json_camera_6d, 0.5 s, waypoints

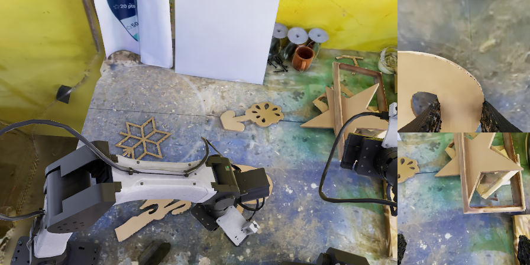R 344 33 646, 15 -20 97, 98 18 -11, 93. L 39 203 803, 0 47 88, -70 63 -33, 34. Camera 834, 0 -48 -88
{"right": {"position": [0.344, 0.033, 0.646], "rotation": [0.150, -0.963, -0.225, 0.978, 0.178, -0.109], "gripper": 0.093}, "left": {"position": [0.039, 0.203, 0.803], "rotation": [0.710, 0.619, -0.336, -0.704, 0.627, -0.333], "gripper": 0.034}}

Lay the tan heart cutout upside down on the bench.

{"right": {"position": [0.341, 0.041, 0.649], "rotation": [0.165, -0.967, -0.194, 0.979, 0.185, -0.088], "gripper": 0.094}, "left": {"position": [0.039, 0.203, 0.803], "rotation": [0.714, 0.613, -0.339, -0.700, 0.631, -0.333], "gripper": 0.000}}
